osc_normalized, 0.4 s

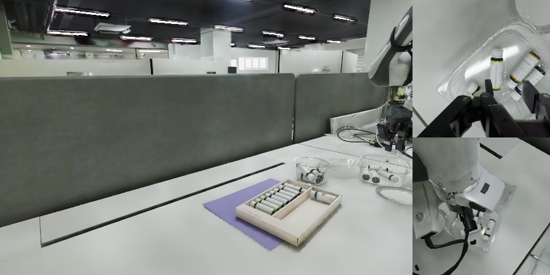R 457 -500 124, -1 0 -100, 49 87 0, 36. Camera 185 518 376, 79 -57 -23, -59 -81 -3

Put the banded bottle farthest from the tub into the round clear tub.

[0.001, -0.013, -0.065, 0.000, 0.000, 0.000, 0.13]
